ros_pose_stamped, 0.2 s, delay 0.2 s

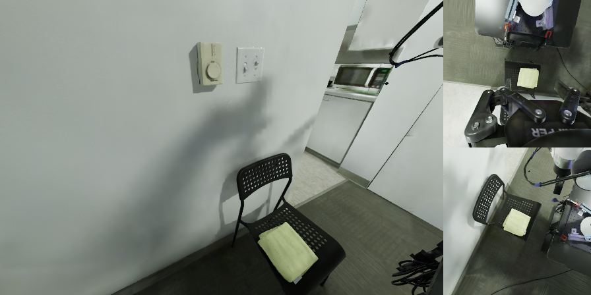R 344 -56 364, -17 8 -98, -9 99 10, 89. Camera 334 547 492, 76 -41 -51, -48 -88 -1
pose: {position: {x: 0.3440, y: -0.0561, z: 0.3637}, orientation: {x: 0.047, y: -0.995, z: -0.044, w: 0.081}}
gripper: {position: 0.0890}

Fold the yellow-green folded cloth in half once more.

pose: {position: {x: 0.4257, y: -0.0501, z: 0.3067}, orientation: {x: -0.001, y: -0.995, z: 0.050, w: 0.089}}
